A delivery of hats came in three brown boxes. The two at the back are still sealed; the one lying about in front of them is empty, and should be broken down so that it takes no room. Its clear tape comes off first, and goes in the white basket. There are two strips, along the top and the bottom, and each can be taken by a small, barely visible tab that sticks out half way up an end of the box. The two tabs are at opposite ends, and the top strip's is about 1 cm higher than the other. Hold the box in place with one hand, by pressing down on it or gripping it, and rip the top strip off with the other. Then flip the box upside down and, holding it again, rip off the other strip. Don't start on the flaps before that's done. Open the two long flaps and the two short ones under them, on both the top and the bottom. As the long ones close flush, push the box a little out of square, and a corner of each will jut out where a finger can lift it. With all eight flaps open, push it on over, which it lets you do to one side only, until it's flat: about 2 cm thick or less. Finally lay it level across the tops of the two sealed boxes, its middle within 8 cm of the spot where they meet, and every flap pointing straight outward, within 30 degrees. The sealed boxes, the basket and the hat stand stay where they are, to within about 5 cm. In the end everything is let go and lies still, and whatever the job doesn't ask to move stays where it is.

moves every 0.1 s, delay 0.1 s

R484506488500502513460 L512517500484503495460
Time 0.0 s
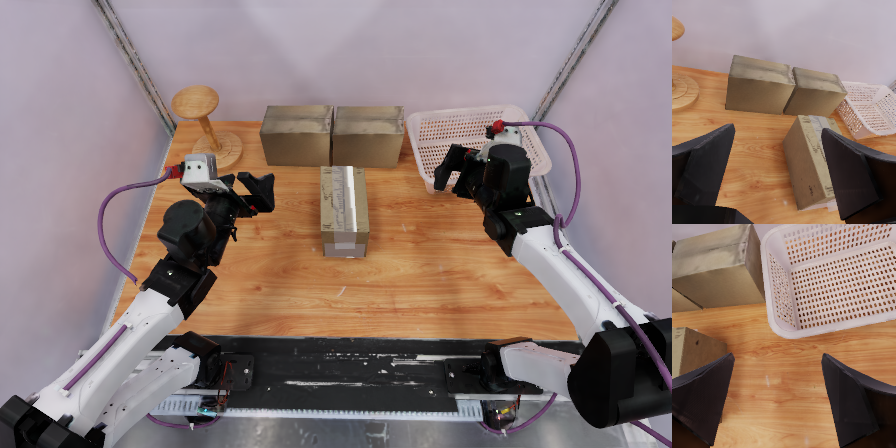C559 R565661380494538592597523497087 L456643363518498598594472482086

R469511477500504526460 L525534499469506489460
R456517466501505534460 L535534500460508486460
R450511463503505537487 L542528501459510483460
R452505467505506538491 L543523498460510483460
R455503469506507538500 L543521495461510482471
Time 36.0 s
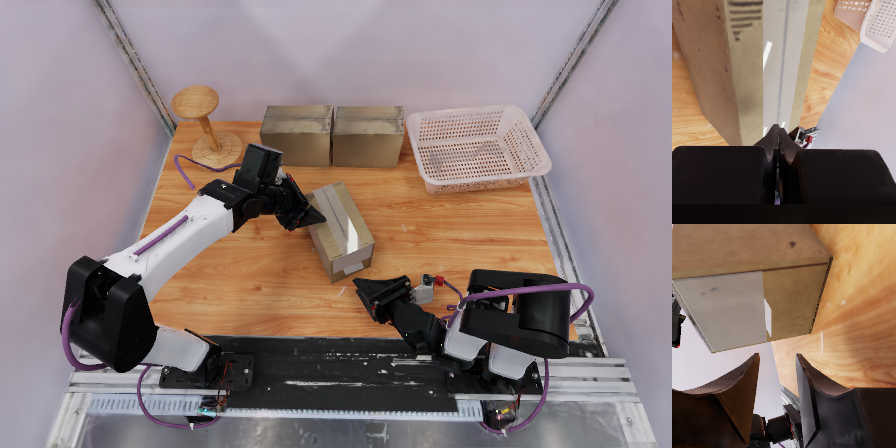C559 R511700328454528584515596477037 L490674356556572540565431533000

R495497503501502504500 L501509504497499503500
R495497503501502504500 L502509504497499503500
R496498503500502503500 L502508504497499502500
R497498503500502503500 L502507503
R499498503 L501505501
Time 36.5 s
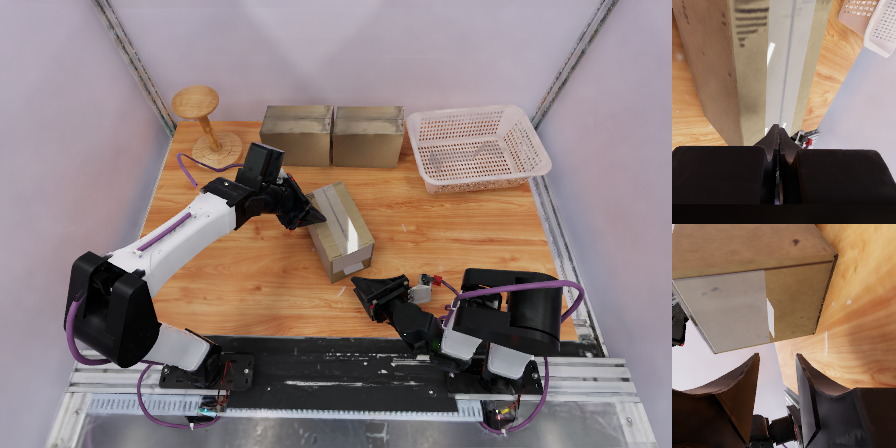C559 R510699329454526585512596477037 L490676357554574539566433535000

hold
hold
hold
hold
hold
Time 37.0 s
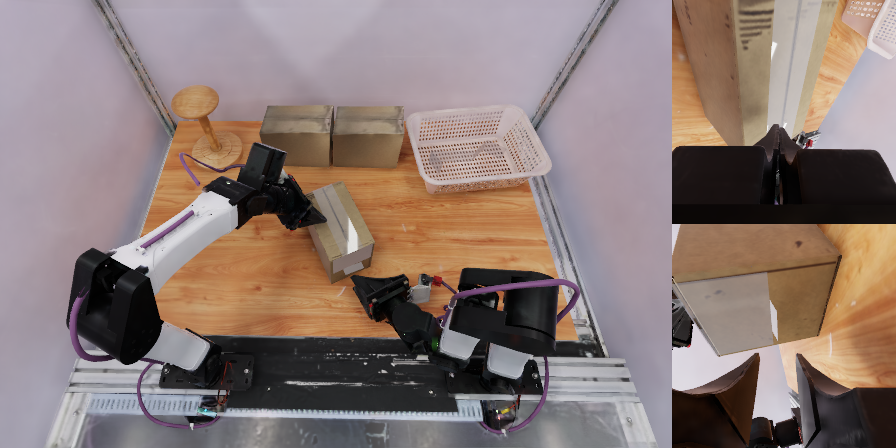C559 R510699330455526585511597477037 L490676358554574539566434535000

hold
R500500503500498499500 L501504498501496500500
R500499507501497500500 L502508497502491499500
R500500509500497499500 L501513495501493499500
R499501509501497499500 L499515494501495499500
R496502506500496498500 L495512498501497500500
R495502504500496498500 L494512497501498502500
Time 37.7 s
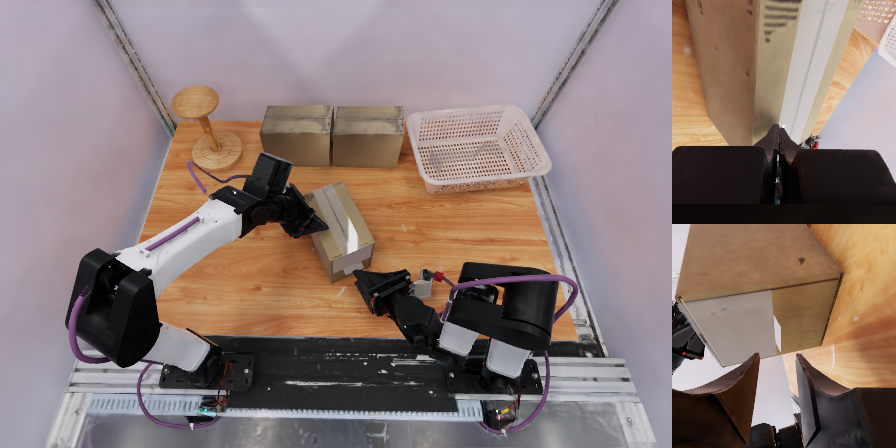C559 R511699333456525586510597476037 L491681355551576540565436541000

R494503504500497498500 L490517493499499504500
R495504503500497498500 L487522489496499506500
R495505503500497497500 L484528484494499508500
R496505504500497497500 L481535481491499511500
R495503504501497498500 L477541477489499513500
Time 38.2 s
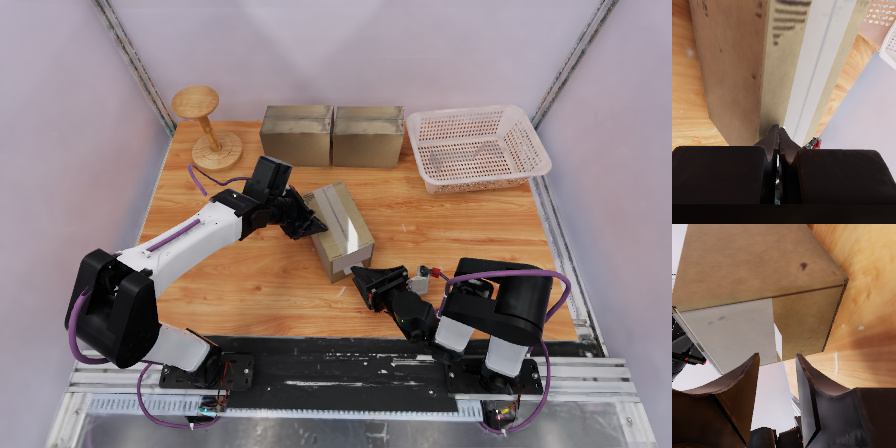C559 R510699336456525586509597476037 L491682355551576541565435540000

R495504504500497498500 L473548474486498516500
R495504504500497498500 L471554471484498517500
R495502505500497498500 L469559468482498519500
R496502503501497498500 L469558469483498519500
R497504500500497497500 L469558469483498519500
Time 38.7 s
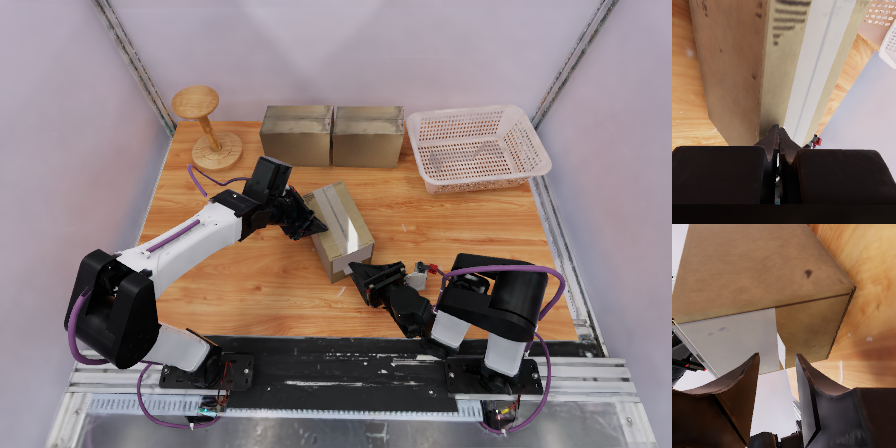C559 R509699338455525586509597477037 L491682355551576541564435540000

R497504500500497497500 L469558469483498519500
R497504499500497497500 L469558469483498519500
R497504499500497497500 L469558469483499519500
R497504499500497497500 L469558469483498519500
R498504500500498497500 L469558469483498519500
R498503500 L469558469483498519500
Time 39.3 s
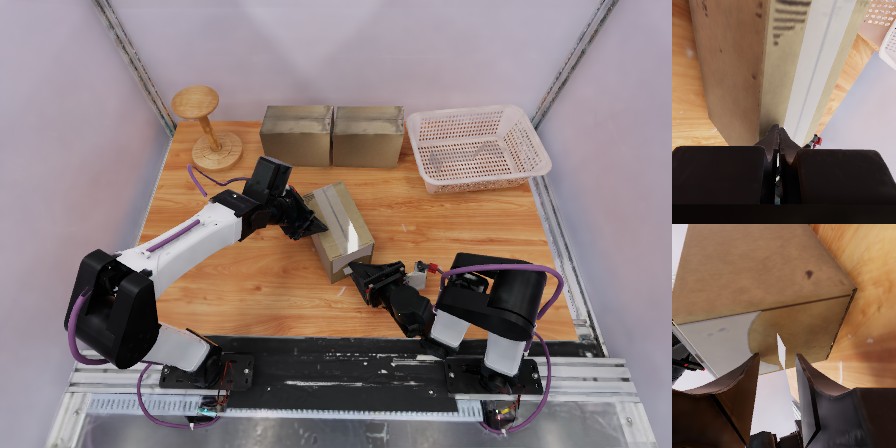C559 R509699338455525586510597477037 L491682355551576541564435540000

R498503500 L469558469483499519500
R498503500 L469558469483499519500
R498503500499499499464 L469558469483498519500
R498503500499499499464 L469558469483499519500
R499504500499499499476 L469558469483499519500
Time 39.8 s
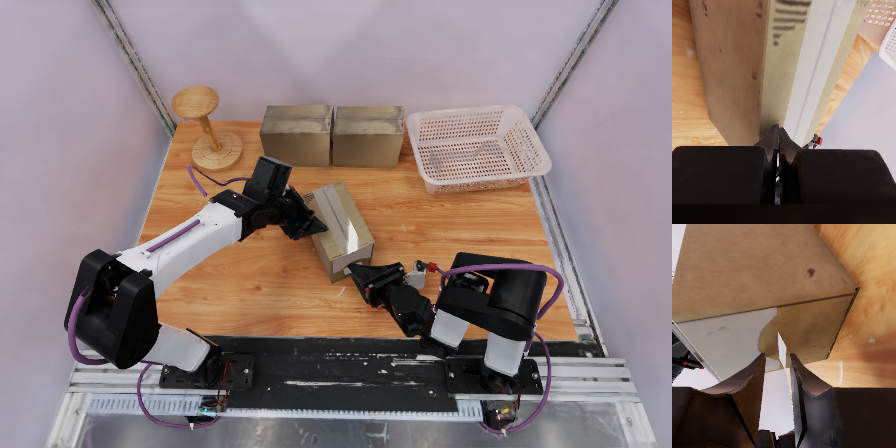C559 R508700338454525585511597477006 L491682355551576541564435540000

R500502500500500499495 L469558469483499519500
R501502500500500499495 L469558469483499519500
R501502500500500499495 L469558469483499519500
R502508498498500497495 L469558469483499519500
R504514498496500495495 L469558469483499519500
R509518492491500491495 L469558469483499519500
R513522486486501487495 L469558469483499519500
R513514483484501486495 L469558469483499519500
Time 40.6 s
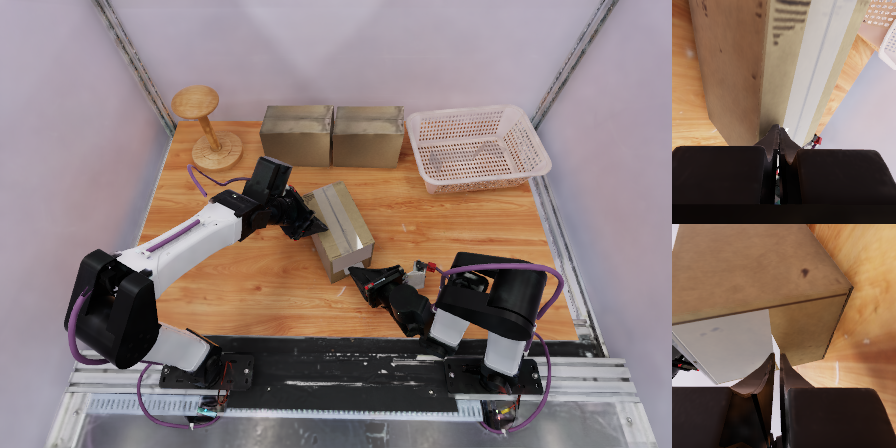C559 R509700338455529584513596474006 L491682355551576541564435540000

R513509481484500487495 L469558469483499519500
R511499485488501490495 L469558469483499519500
R508490488493500495495 L469558469483499519500
R506485491496501496495 L469558469483499519500
R505482492497501497495 L469558469483499519500
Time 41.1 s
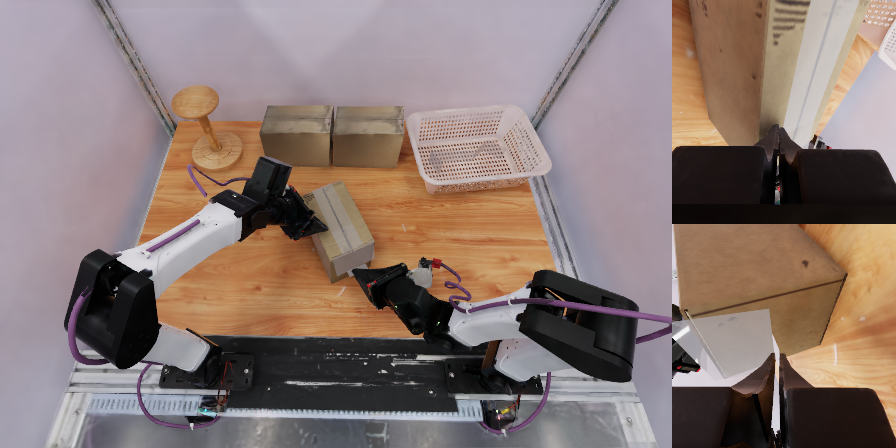C559 R511696335457541581521591465005 L491682355551576541564435540000

R503478494 L469558469483499519500
R503475495499501499496 L469558469483499519500
R501474497499501500496 L469558469483499519500
R501474498499500500497 L469558469483499519500
R499473503500500500498 L469558469483499519500
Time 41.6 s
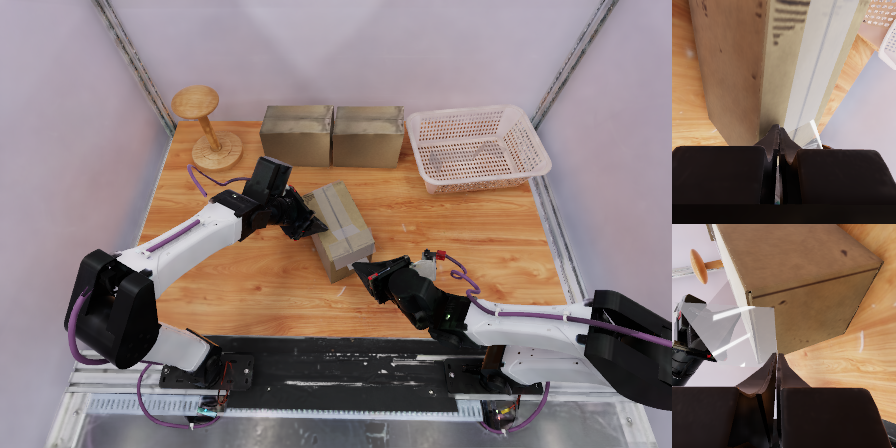C559 R510684335457540581520591465002 L491682355551576541564435540000

R497471506501500501499 L469558469483499519500
R494469510502499502499 L469558469483499519500
R493466514503499502499 L469558469483499519500
R492463516504499503499 L469558469483499519500
R492462517504499503499 L469558469483499519500
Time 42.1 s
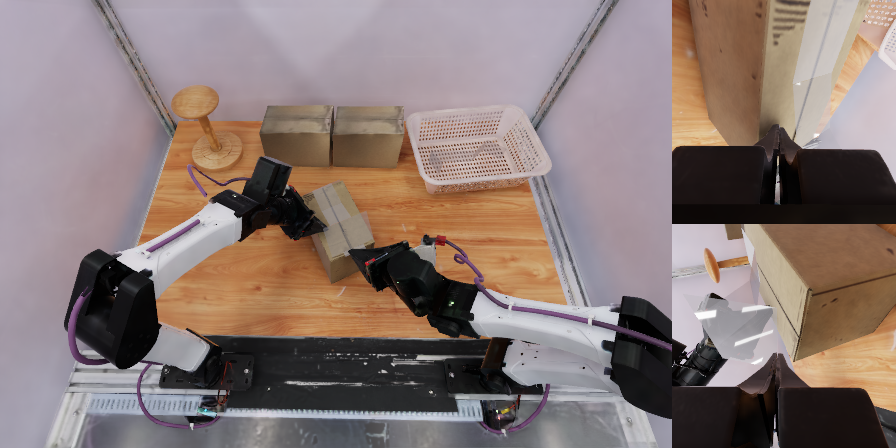C559 R508673339456539581520592466002 L491682355551576541564435540000

R491463519504499503499 L469558469483499519500
R490462522504500503499 L469558469483499519500
R488457525504500504499 L469558469483499519500
R487453527505500505499 L469558469483499519500
R487449529506501506499 L469558469483499519500
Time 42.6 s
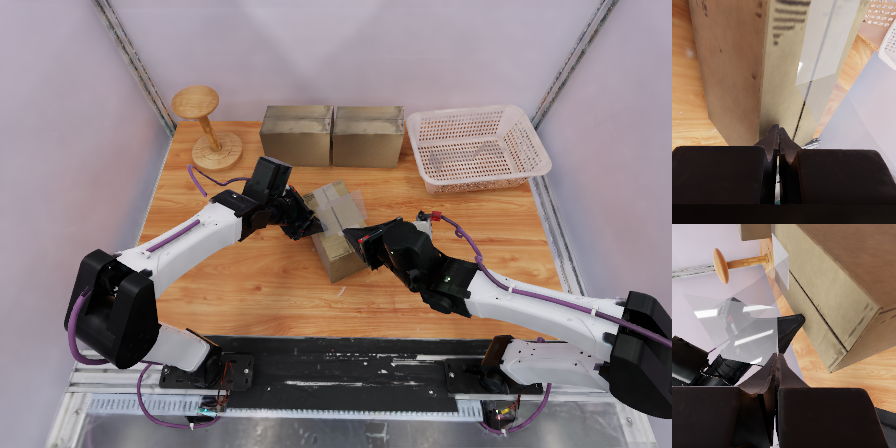C559 R504663348455539580521592467002 L491682355551576541564435540000

R489453529505501505499 L469558469483499519500
R490465524503501503499 L469558469483499519500
R491473521 L469558469483499519500
R494480514501500502499 L469558469483499519500
R495484510502500502499 L469558469483499519500
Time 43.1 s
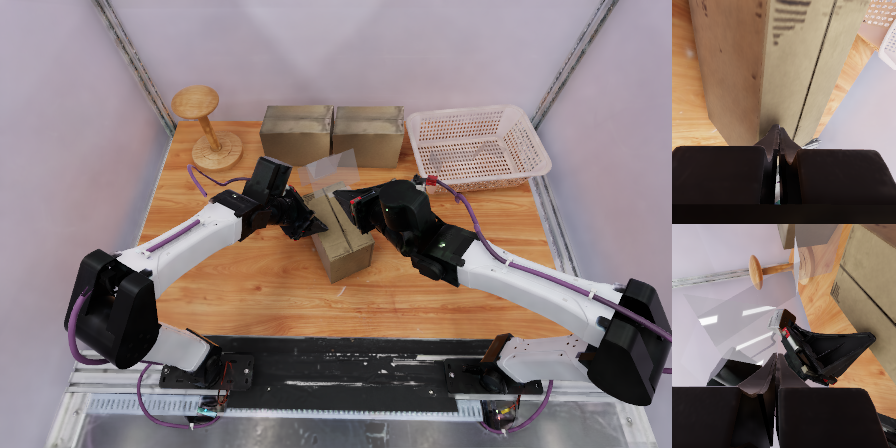C559 R500647359455533583516594471002 L491682355551576541564435540000

R498490505 L469558469483499519500
R498494502 L469558469483499519500
R499494500 L469558469483499519500
R499493500 L469558469483499519500
R499493500 L469558469483499519500
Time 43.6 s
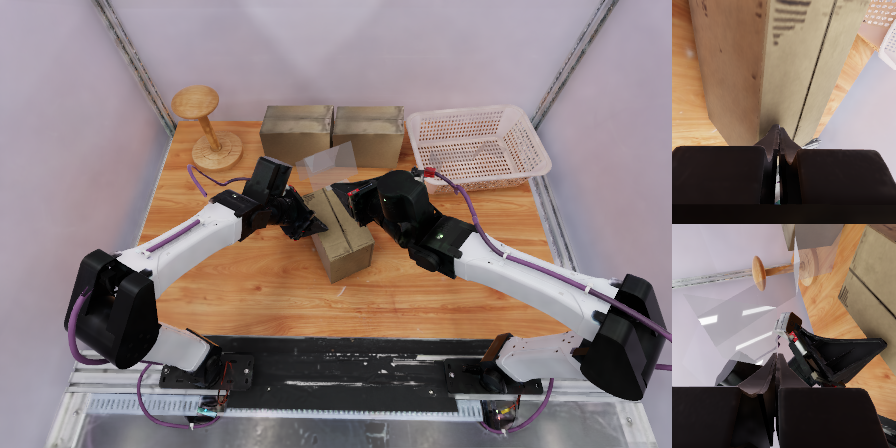C559 R499646360455533583517595472002 L491682355551576541564435540000

R499493500501501503499 L469558469483499519500
R499493500501501503499 L469558469483499519500
R500493500 L469558469483499519500
R500494500 L469558469483499519500
R500494500 L469558469483499519500
R500494500 L469558469483499519500
R500495500 L469558469483499519500
R501495501 L469558469483499519500
R501496501 L469558469483499519500
R501497500 L469558469483499519500
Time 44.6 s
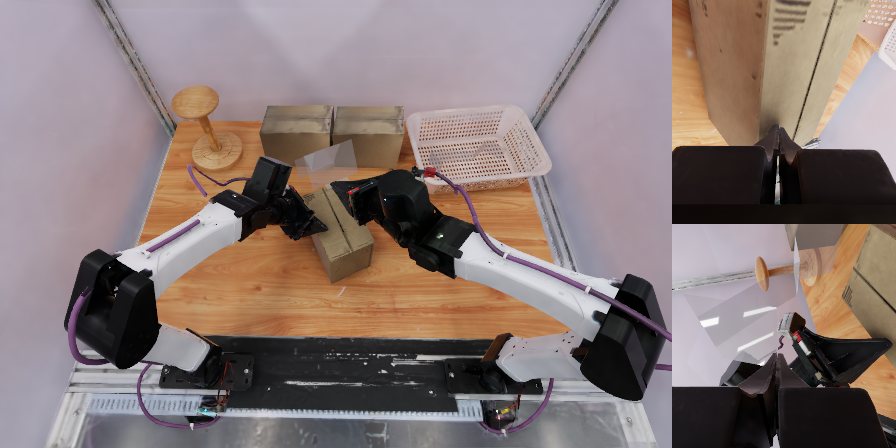C559 R499645360455532584514595472002 L491682355551576541564435540000

R501498500 L469558469483499519500
L469558469483499519500
L469558469483499519500
L469558469483499519500
L469558469483499519500
L469558469483499519500
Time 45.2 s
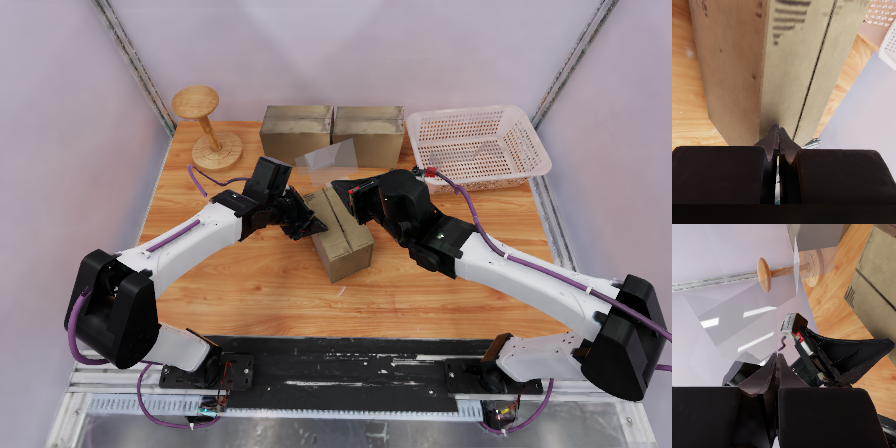C559 R499645360455531584514595472002 L491682355551576541564435540000

L469558469483499519500
L469558469483499519500
L469557469483499519500
R523513509494502483499 L473551472485499516500
R547524519489504467499 L477545476487499514500
R565521532487507459499 L479540479489499512500
R572523537486508455499 L482535482491499510500
R570532535483508454499 L485530484492500509500
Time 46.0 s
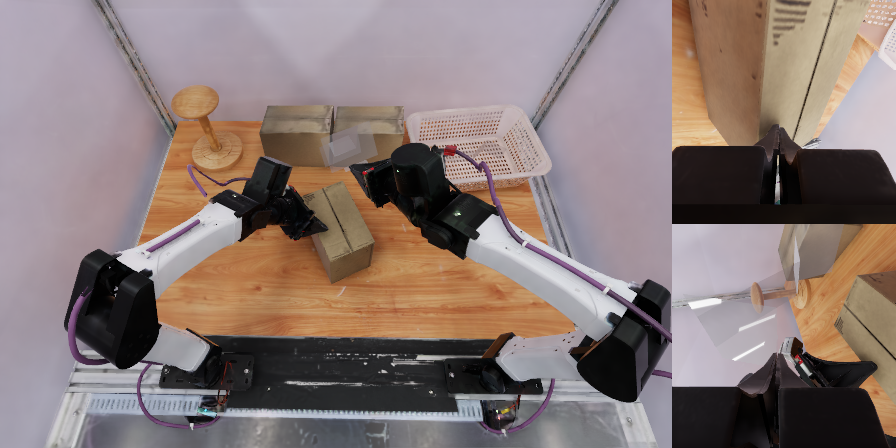C559 R514639371471540587530590468002 L491682355551576541564435540000

R569537533481508453499 L487525486493500507500
R571535533480509453499 L490520489495500505500
R574529534481510454499 L493514492497500503500
R575525533481510454499 L495510494498500502500
R577524532481511455499 L498505497500500500500
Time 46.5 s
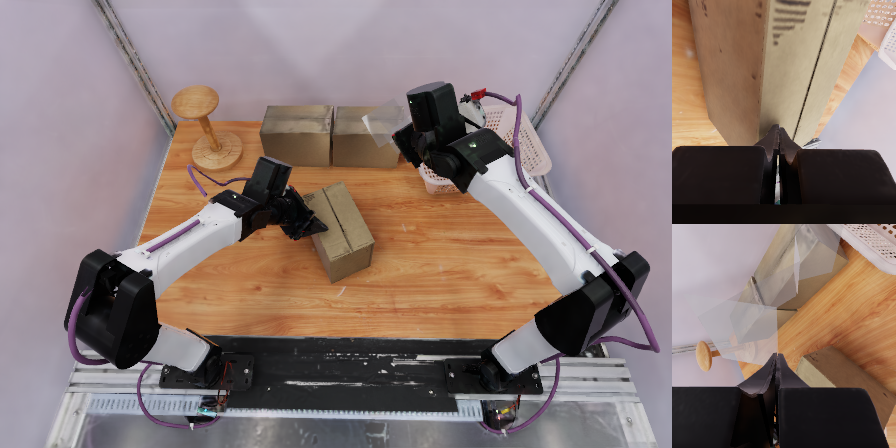C559 R537640389506556583559565452002 L491682355551576541564435540000

R577522532481511455499 L498500497
R577520532481512455499 L499496498501500499500
R573520531481512456499 L498490497
R568521530482513457499 L498483496500500500500
R557529527482512462499 L498477498
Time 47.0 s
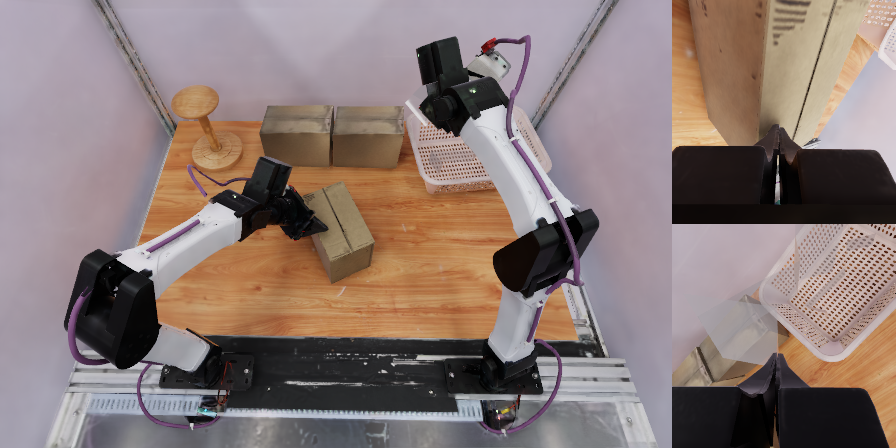C559 R560640408543553573571530436002 L491682355551576540564435541000

R547536525483511467499 L499471500502500499500
R536546522484506480499 L499477500503500499500
R528552519486503491499 L498486498
R522557515487501498499 L497492497
R516561516490501503499 L498493497
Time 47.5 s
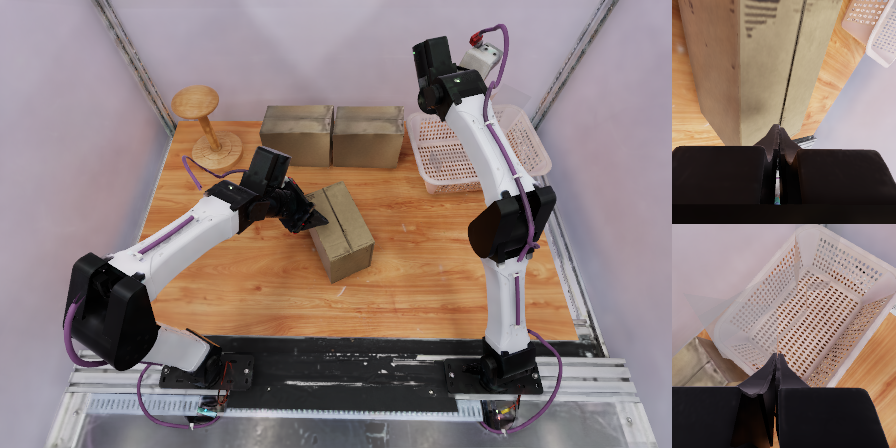C559 R572651418560549564569509428002 L491676356551576541564435540000

R507574513488499504499 L498492498
R501586512487498505499 L498492499
R498589509486498506499 L499492499503500499500
R498586508487499506499 L499492499
R500576507489500506499 L499494500
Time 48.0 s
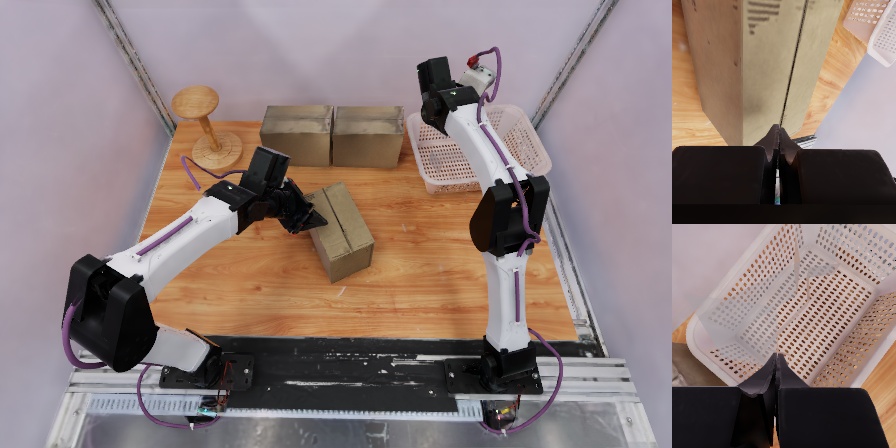C559 R574673423556558559570505429002 L491675356551575542564434540000

R501570504490501505499
R503564499489501504499
R503565493486501503499 L500503500
R502560488485500503499 L500503500
R501554485485500503499 L500503500
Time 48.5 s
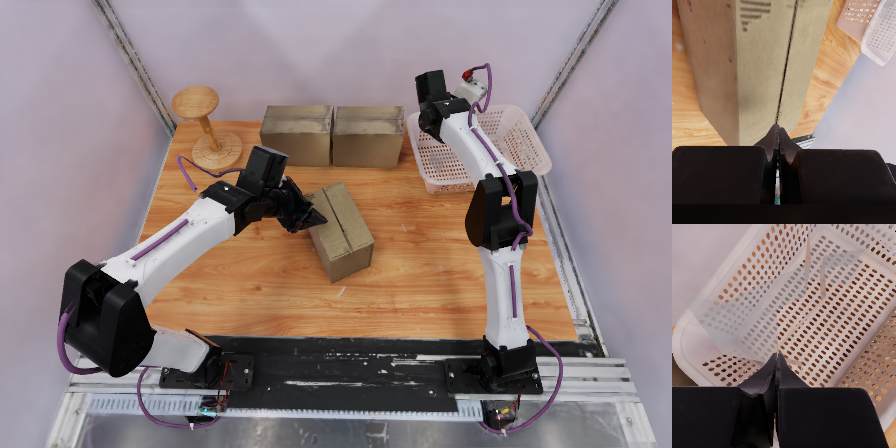C559 R574683428555559559569508428002 L491673355551574543564433539000

R500548483486500503499 L500503500
R499545483486500502499 L500503500
R499545483486499502499 L500503500
R499545483486499502499 L500502500
R500543483486499502499 L500502500
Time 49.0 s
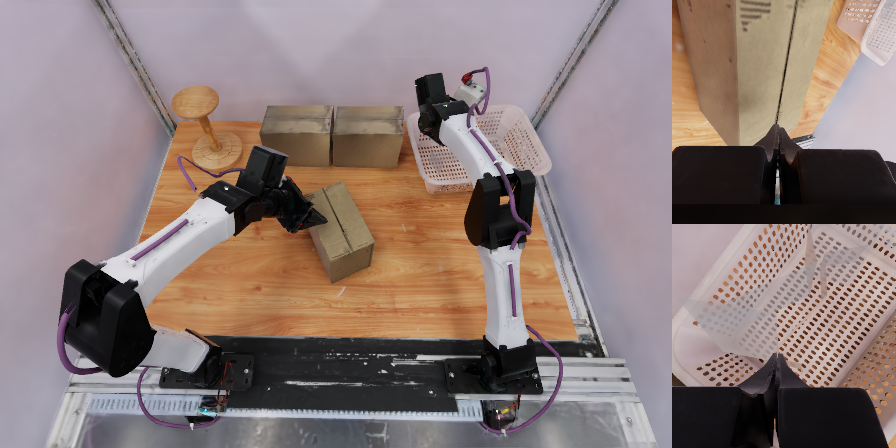C559 R575685428555560558568507427002 L491673355551574543564433539000

R499535486488499502499 L500502500
R498521489492499502499 L500502500
R498508492495499502498 L500502500
R499499496 L500502500
R500494500 L500502500
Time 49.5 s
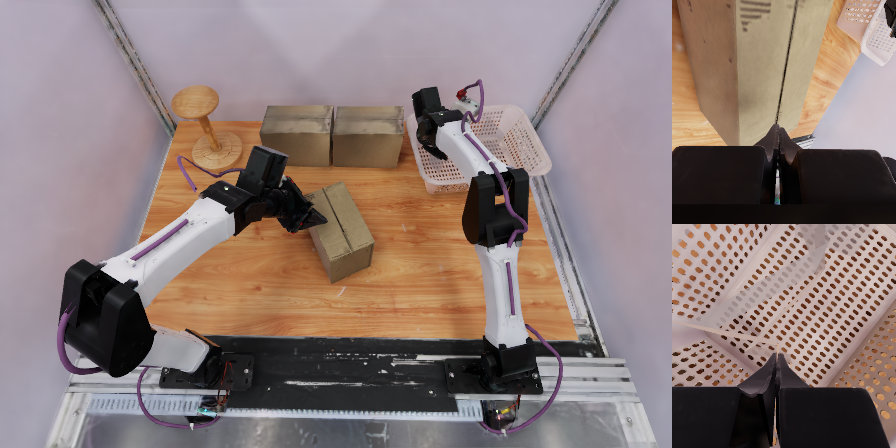C559 R574696424553568551569500428002 L491673355551574543564433539000

R501492503 L500502500
R501491504 L500502500
R501491504503500499499
R501491504503500499499
R501491504503500499499
R501491503
R501492503
R500492503
R501492503
R501492503
R501492503
R501493503
R500492503
R500493503502500499539
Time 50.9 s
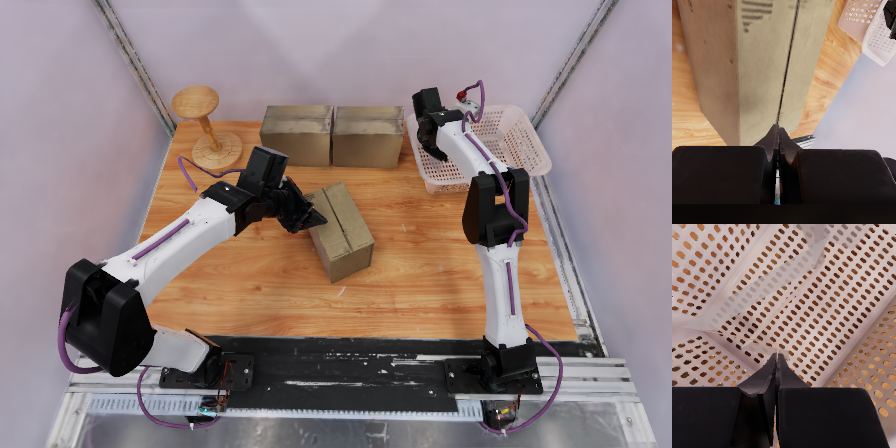C559 R574697423553568550569500428002 L491674356551574543564434539000

R501493503502500499539
R500493503502500499532
R501493503
R501493503
R501493503
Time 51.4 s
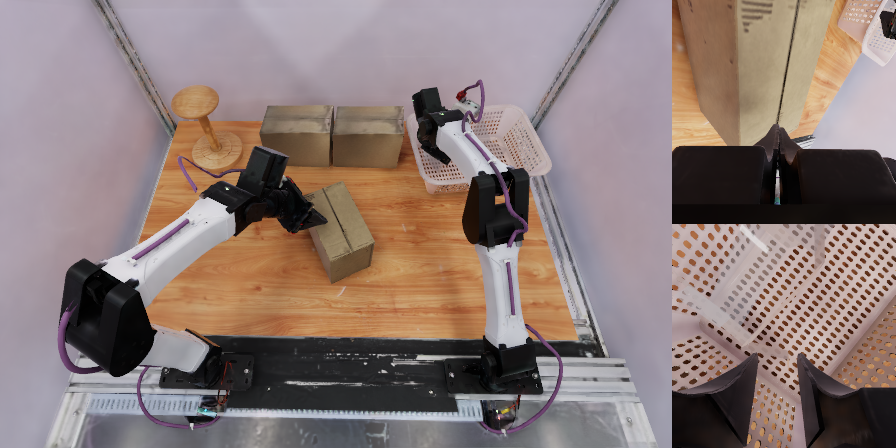C559 R574697423553568550569499428040 L491674356551574543564434539000

R500494502
R501494501 L500499500
R502496500 L501499501501501499500
R503491497501501497500 L500497505505503499500
R504487495500501496500 L499496508509505498500
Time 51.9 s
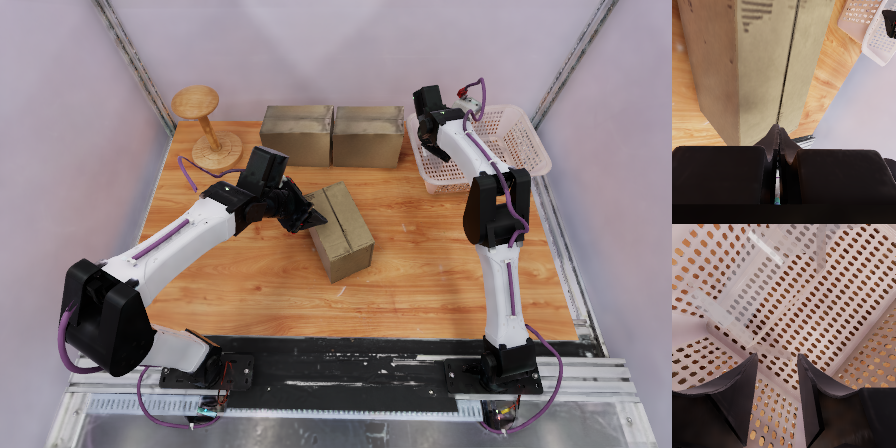C559 R574694424552567552569502428040 L491674356552574543564433539000

R503472493502501494500 L494495513516507497500
R502459492503500493500 L490493516521510495500
R496452490505494494500 L485490518523510494500
R488450489507487494500 L484483519526510493500
R479461483505476495500 L488478518527511493500
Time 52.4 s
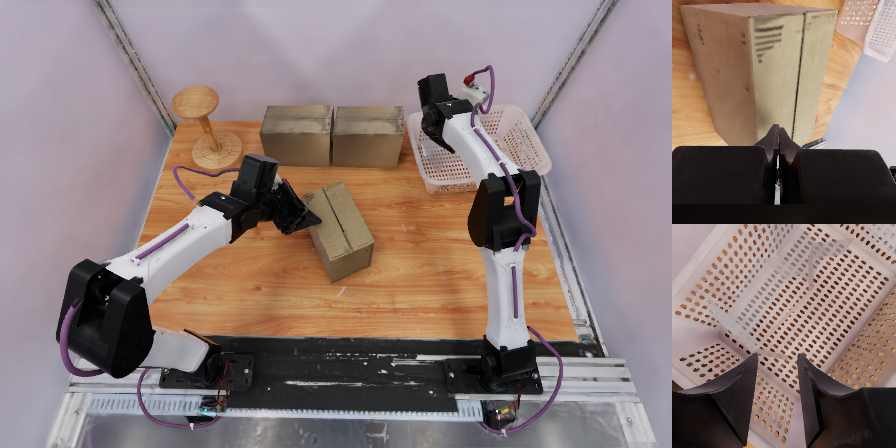C559 R576678423554560558571504430040 L486679360555567550565428524000

R473475481504468495500 L490479516526511493500
R467489477502460496500 L490479517526512493500
R463495475501456497500 L489479517527512493500
R459497471501453497500 L488479517529513493500
R456495469502451498500 L488479517529513494500
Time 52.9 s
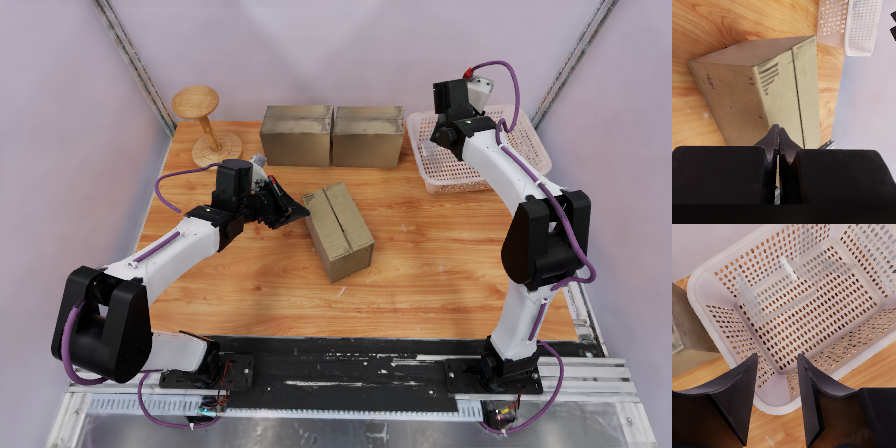C559 R569667409531556577593501462040 L479678366563551559563422500000

R454498466503451498500 L487480516530513494500
R454501464503451499500 L487482517529513494500
R454507461505455501500 L487486516529513495500
R455513458507458503500 L487486515529513495500
R455522451507460504500 L488486514530513496500
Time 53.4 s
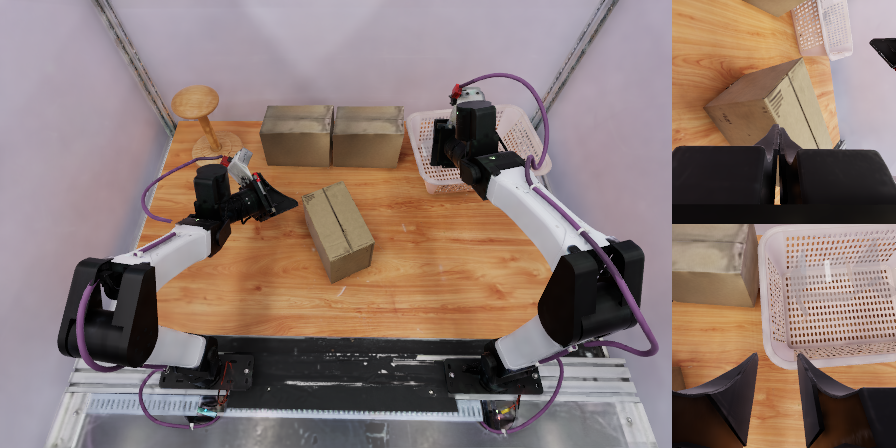C559 R558663393490550586599501511040 L472678372571531563558423473000

R454526447508461505500 L488487514530513496500
R453528444508461505500 L490494515528512496500
R452530441508460505500 L490500515525510497500
R452530439508460506500 L493510516518507498500
R453530437508460506500 L496516517513504499500
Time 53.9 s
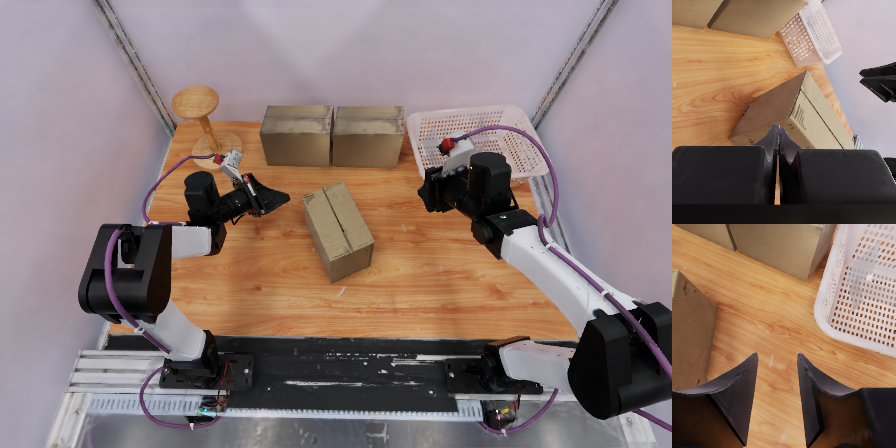C559 R547671370455541579587501549040 L468684379577514562551429453000

R453529436508460506500 L502523519509503499500
R454528434509460506500 L505529522507502500500
R456527440510462506500 L511523523507501499500
R459527444510464506500 L515515524506500499500
R463531463508474505500 L521503523507500499500
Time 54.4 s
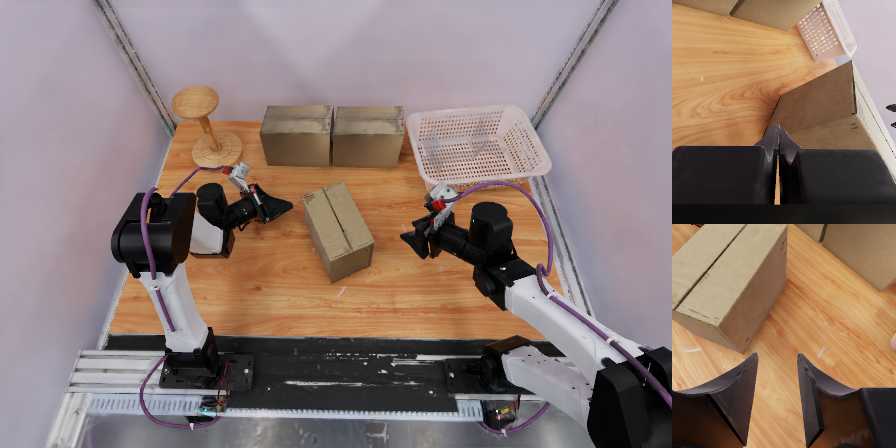C559 R535680349426530560562498578040 L469701384578515561551428453000

R466535478505483504500 L524497523506500499500
R471540489501490503500 L521493522505500499500
R476541494498493502500 L518493519504499499500
R485536494496496501500 L513493515503499499500
R489530493495497500500 L509494512
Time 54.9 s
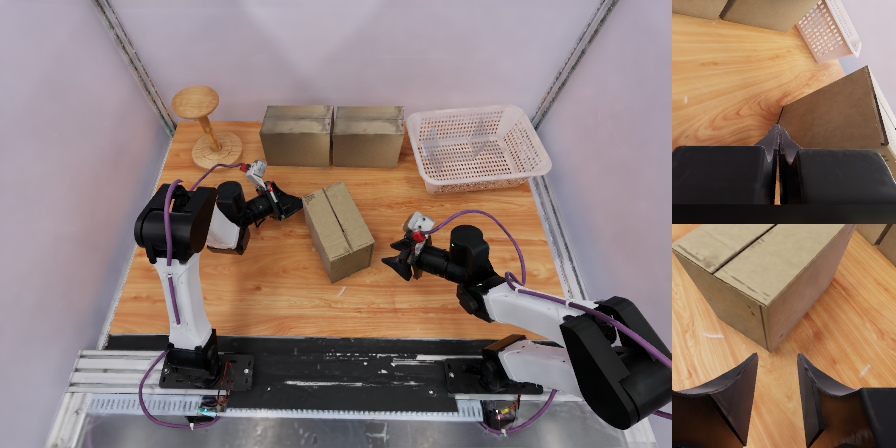C559 R526694345418529549551496586040 L477702388579513560551431449000

R493521491495497501500 L505493510
R496517489495497501500 L502492509
R498516488494497501500 L501491509
R498516487494497500500 L501491508
R498518487493497500500 L501491508
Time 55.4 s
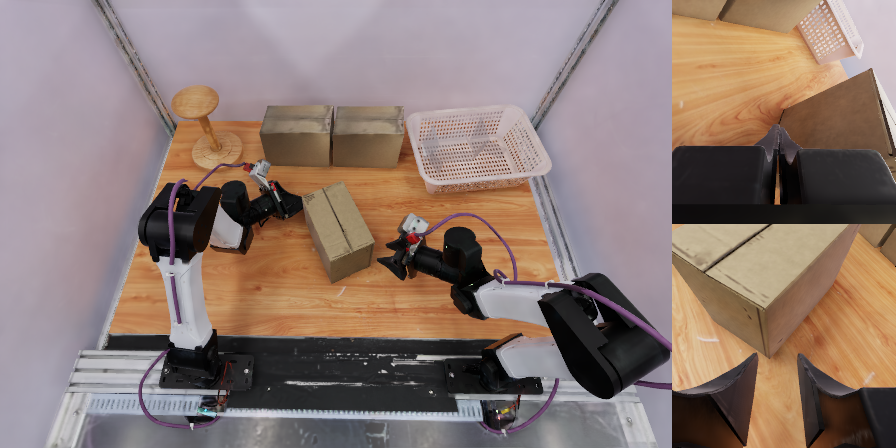C559 R524694346418527550551495586040 L478703389578513561551431449000

R499519486492497499500 L501493507
R498517487493497500500 L501495504
R497509490495497500500 L501498501
R497504494498498501500
R498499497
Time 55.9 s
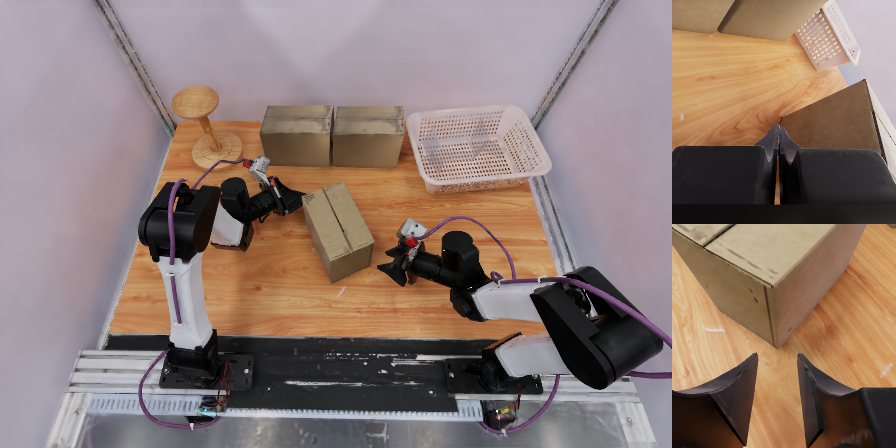C559 R524699343417531547549500587040 L479701391578511561550431448000

hold
hold
hold
hold
R492498506501502500500 L502500496500501500500
R483497510501504500500 L505499492
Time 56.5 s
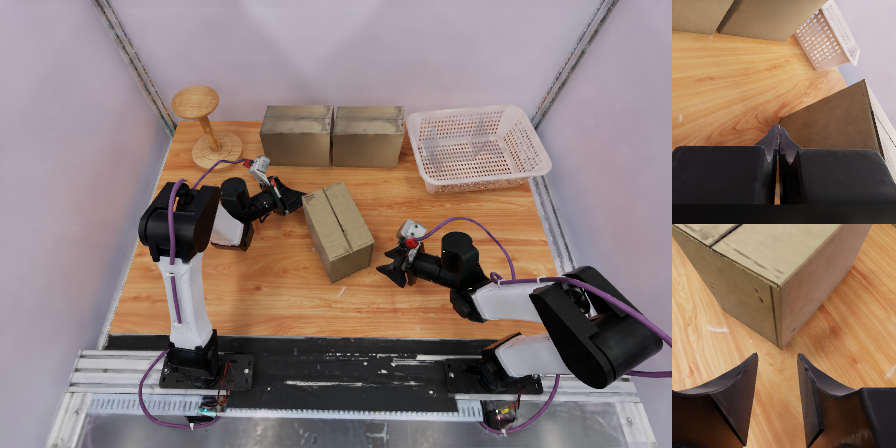C559 R524699342417530546548501587040 L479700391578511561550431448000

R478497511500502500500 L506498490501500500500
R478495515501501500500 L505497490501499499500
R485492519503497501500 L503496489501493499500
R489493517503493501500 L501493491501487499500
R492494518503492500500 L504495485500487499500
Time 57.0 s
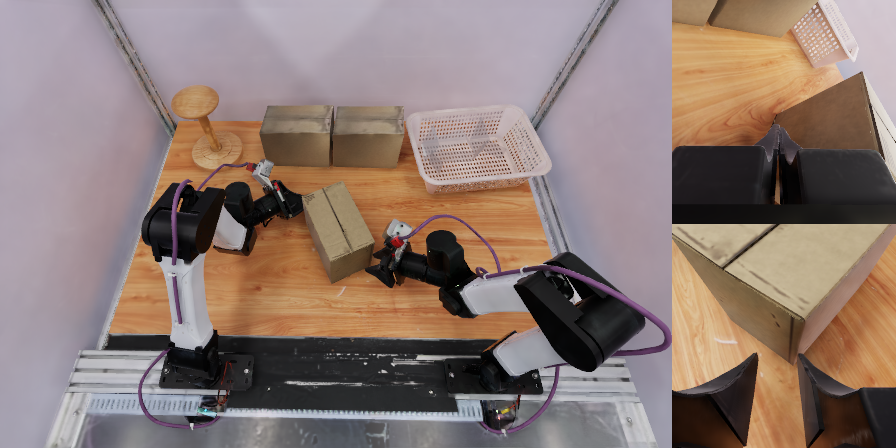C559 R516700342415532541544503590040 L481702387576512564552431451000

R492492520503492500500 L509492481500489499500
R495493518503495500500 L508488487502493499500
R498494515503498500500 L505487492502497499500
R500494512504500500500 L503487496
R501494512504500499500 L501488497
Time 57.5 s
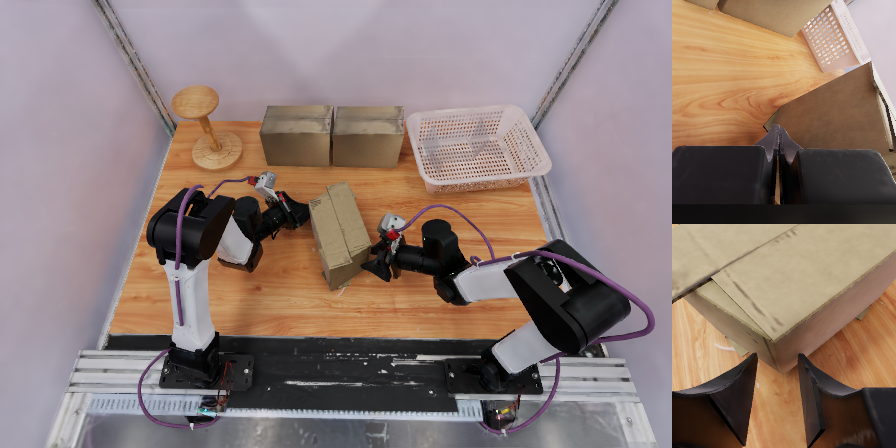C559 R514700344412531535538504592041 L483704384569513571557430457000

R501494512504500499500 L501488497
R501494512504501499500 L501488497
R501495511503501500500 L501488497
R500496508 L502493497
R500498505 L502498497
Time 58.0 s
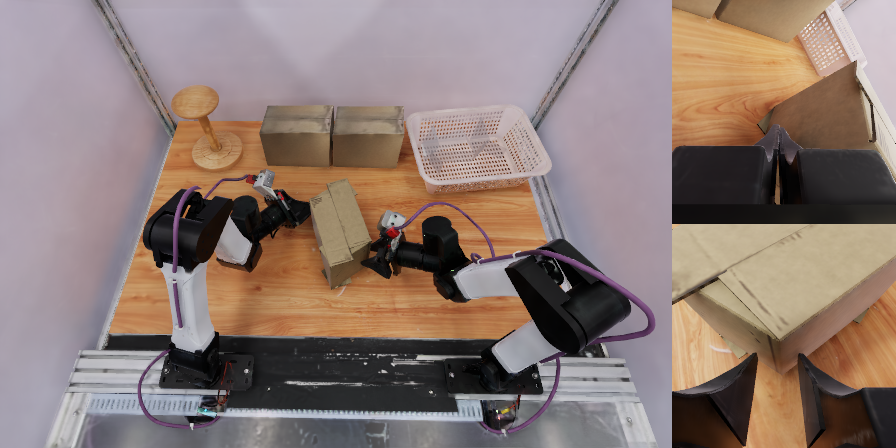C559 R515699347412531536538501593041 L483700384569511572557431456000

R500498503 L502502497
R500498502 L502502497
L502502497
L502502497
L501502498
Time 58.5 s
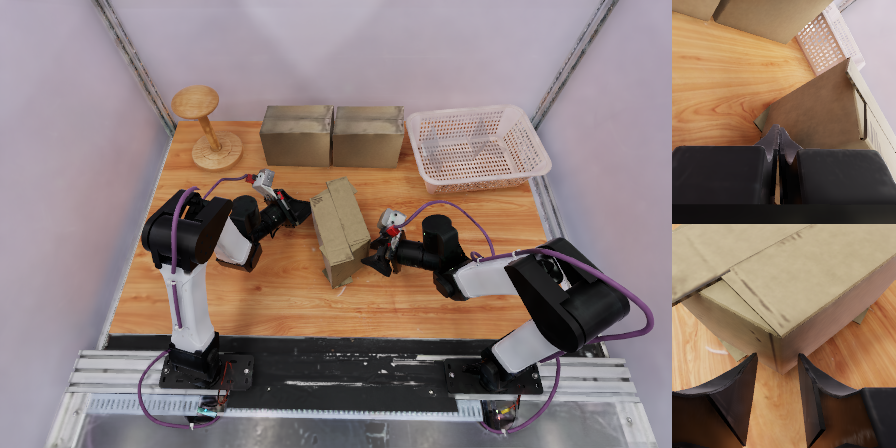C559 R514699347412531536538501593041 L483700383569511571557431456000

L501502498
L501502498
L501502499
L500502499
hold
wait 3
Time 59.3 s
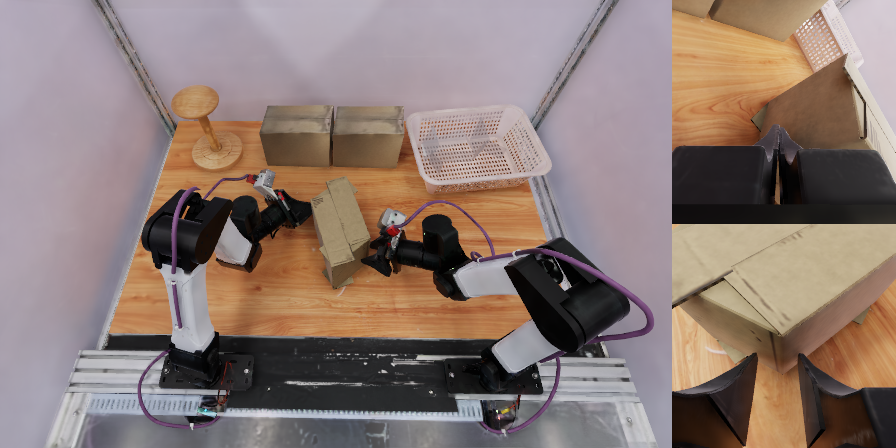C559 R515699347412531536538501593041 L483700383570511571556431455000

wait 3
R496500503 L500501500
R493500505 L501501499
R493500505
R495501503
R497501501
R498501499
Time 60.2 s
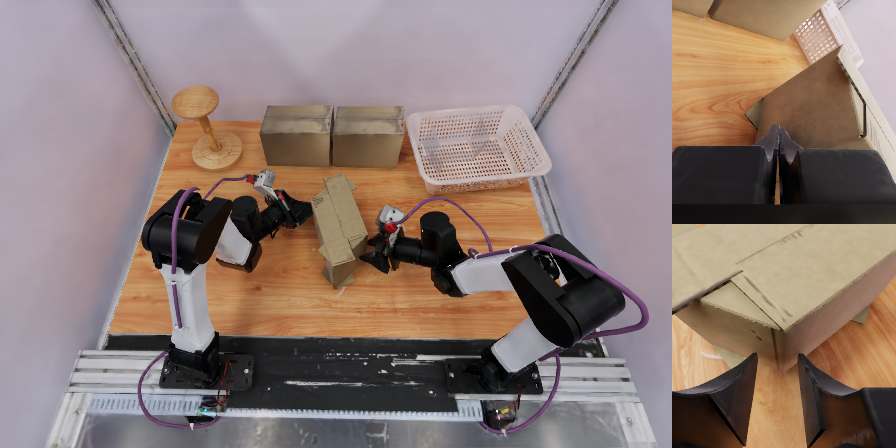C559 R514698349412530536538500592041 L483700383570511570556431455000

R498501499
R498500499
R498500499
R498500499
R498500499
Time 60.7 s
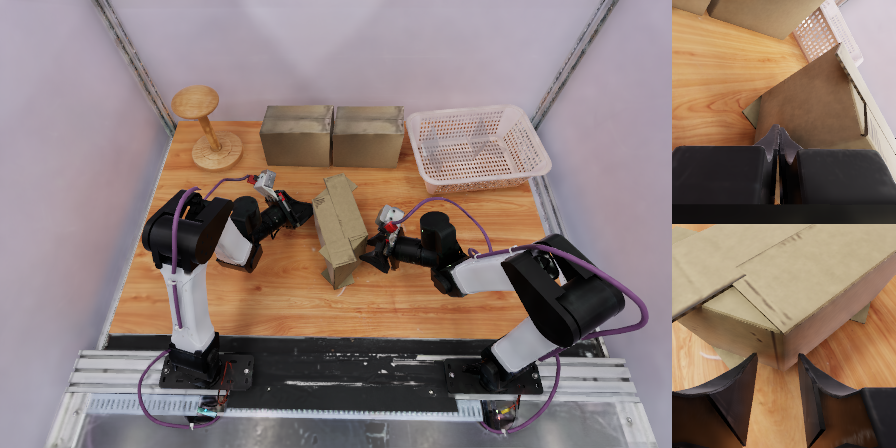C559 R514698349412530537539501592041 L484700382570511570556431455000

R498500499
hold
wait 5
R512500494500502500500 L498501504500501500500
R523499488499504501500 L497502507499502500500
R527492486497509506500 L495502512499503500500
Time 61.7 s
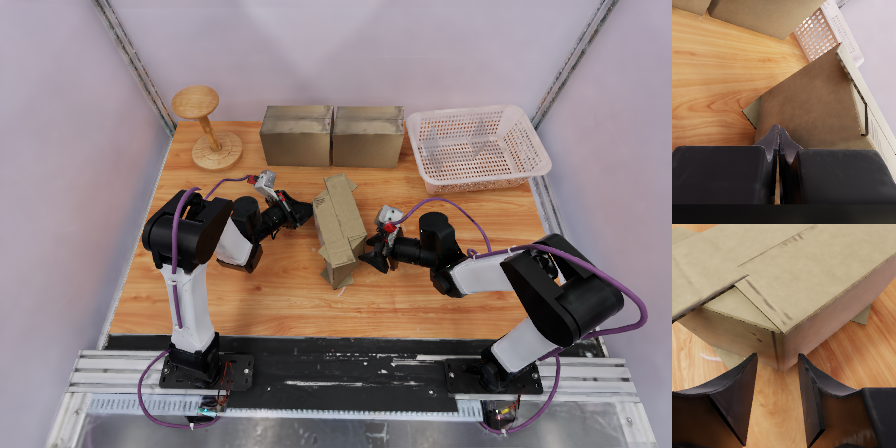C559 R514698349412530537539500592041 L484700382570511570556431455000

R528488484493513511500 L494502516499504500500
R518484486486518521500 L493503518499504500500
R511482487480522529500 L491506517498504501500
R506484487475524534500 L492506513495505501500
R503484488473526536500 L494506510493507501500
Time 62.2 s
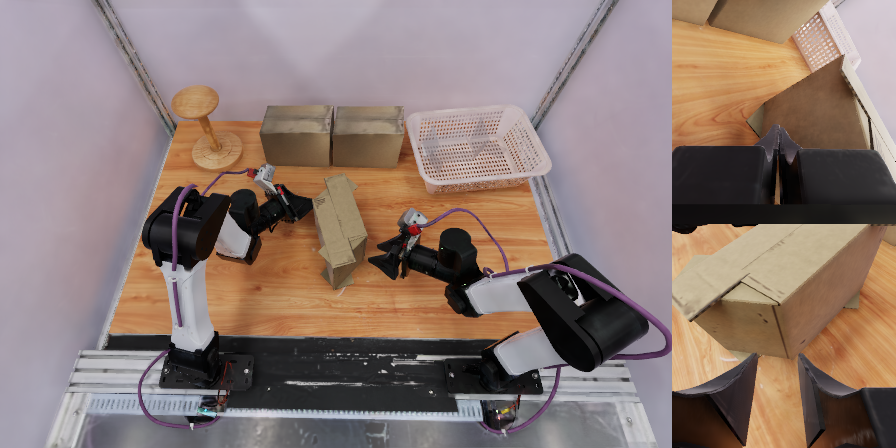C559 R520692344416516552554522581041 L483700387573511567554430453000

R500486487472525536500 L496502507490509500500
R501487488472526536500 L497499505487511499500
R504489490472528536500 L497494504486512499500
R507493491471529535500 L498488503487513498500
R509496491471530533500 L498482502488513498500
